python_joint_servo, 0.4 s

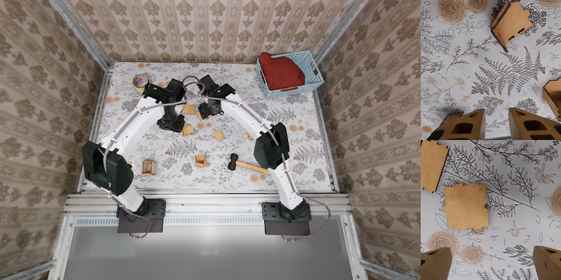R joints 38 140 127 -59 4 12, 441 18 71, 28 12 -95, 42 -91 0, 64. L joints -25 106 91 -75 -1 -13, 318 171 140, 1 1 -100, -19 -98 -1, 19. Camera 23 21 850, 33 0 -94, 2 -100 1
right.servo_j([0.660, 2.442, 2.219, -1.036, 0.071, 0.202])
right.gripper.move(0.064)
left.servo_j([-0.428, 1.843, 1.596, -1.315, -0.018, -0.219])
left.gripper.move(0.019)

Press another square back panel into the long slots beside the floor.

right.servo_j([0.705, 2.534, 2.273, -0.924, 0.116, 0.282])
left.servo_j([-0.425, 1.722, 1.517, -1.364, -0.006, 0.027])
